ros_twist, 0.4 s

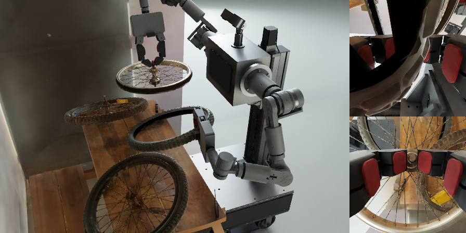R 345 -305 362, -1 40 -91, 100 -1 -1, 3. L 222 20 210, -16 -99 2, 2 2 100, 1. Camera 866 1477 1285, -28 -78 -56, -94 34 0

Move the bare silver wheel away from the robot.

right_twist: {linear: {x: 0.000, y: 0.000, z: 0.000}, angular: {x: 0.00, y: 0.00, z: 0.00}}
right_gripper: {position: 0.000}
left_twist: {linear: {x: 0.259, y: -0.042, z: 0.223}, angular: {x: 0.08, y: -0.02, z: 0.17}}
left_gripper: {position: 0.000}
